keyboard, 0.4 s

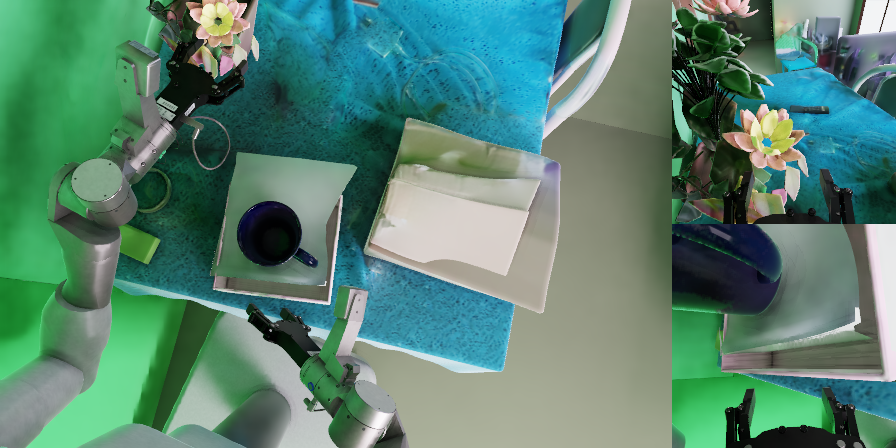R -122 913 9, -60 56 57, 64 76 -8, 70. L -176 706 377, 50 24 83, 86 0 -51, 70. Camera 968, -1 98 18, 100 1 0

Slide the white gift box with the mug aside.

R> a4 f1 w2
